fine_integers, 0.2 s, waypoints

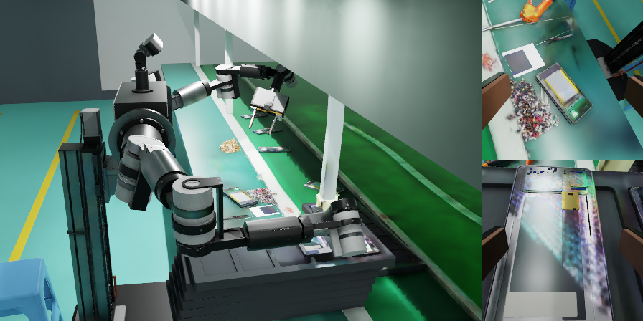R 456 -544 204, 2 77 -64, 100 4 7, 73. L 443 217 279, -42 -57 -71, -90 36 24, 74. Camera 84 -1769 878, 13 93 -34, 99 -14 0
45618,-54376,20425,-16580,-17754,-8431,7346,44256,21710,27944,14315,-18999,2806,7400

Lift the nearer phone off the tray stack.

45117,-54378,20427,-16582,-17732,-8424,7352,44259,21697,27949,14302,-18998,2813,7400
